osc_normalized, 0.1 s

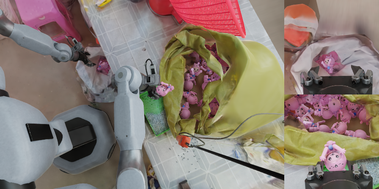R 598 7 146, 46 -18 -87, -35 -94 1, 60. L 307 441 -187, 37 6 -93, 16 -99 1, 84. Camera 441 -126 1054, 7 16 -98, 92 -39 0

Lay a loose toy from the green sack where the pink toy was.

[-0.063, 0.067, -0.015, 0.008, 0.026, 0.088, -0.10, 0.000, 0.000, 0.000, 0.000, 0.000, 0.000, -0.89]
